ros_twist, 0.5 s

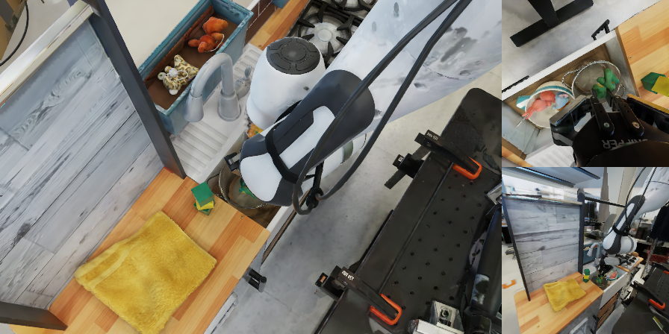R 584 44 126, 5 15 -99, 41 90 16, 24. Camera 401 295 948, 22 -28 -93, -79 -61 0

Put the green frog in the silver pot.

twist: {linear: {x: 0.006, y: 0.013, z: -0.077}, angular: {x: 0.00, y: 0.00, z: 0.00}}
gripper: {position: 0.000}
